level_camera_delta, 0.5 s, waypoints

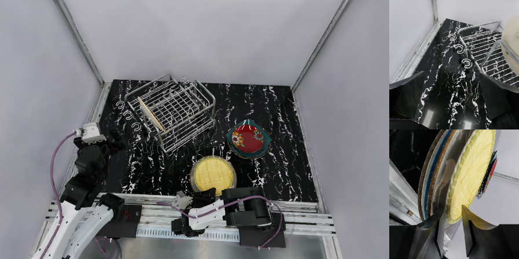R 82 942 240, 16 51 84, 9 -86 50, 22. L -327 704 389, -21 16 96, 97 -8 22, 87. Camera 994, 1 86 51, 100 -1 0

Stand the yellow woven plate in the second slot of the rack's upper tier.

R499502504503499500478 L500500500500500500500
